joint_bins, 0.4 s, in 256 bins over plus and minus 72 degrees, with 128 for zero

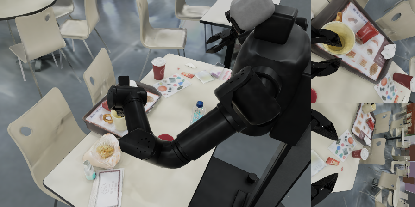R joints 4 -7 -48 -130 32 47 93, 374 -453 233, 76 29 -58, 36 -93 1, 92. L joints -46 38 -51 -97 37 62 -22, 528 98 96, 31 -47 -83, -82 -57 1, 33. Camera -26 755 967, 38 -62 -69, -86 -52 0

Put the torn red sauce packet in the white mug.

128 128 128 128 128 128 128 255 128 128 128 128 128 128 128 100
